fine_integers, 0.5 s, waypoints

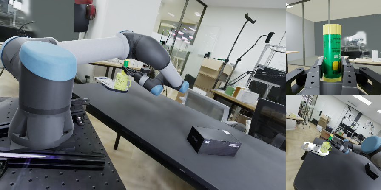R 513 544 144, -45 87 20, 89 46 0, 28. Camera -49 -440 349, 59 75 -30, 80 -53 27
51315,54448,14391,-7418,-12170,-9137,2778

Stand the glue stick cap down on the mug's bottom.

51319,54448,14215,-7397,-12178,-9150,7818
